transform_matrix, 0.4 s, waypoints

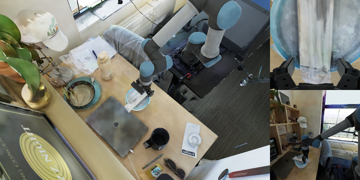R 522 16 103, 0 0 -100, 5 -100 0, 66. Camera 935 387 1208, -30 -34 -89, -75 67 0
matrix: 0.999 0.053 -0.003 0.522 0.053 -0.999 -0.002 0.016 -0.003 0.002 -1.000 0.103; gripper: 0.066

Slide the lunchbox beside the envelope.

matrix: 0.991 0.135 0.017 0.525 0.134 -0.991 0.016 0.011 0.019 -0.014 -1.000 0.135; gripper: 0.085
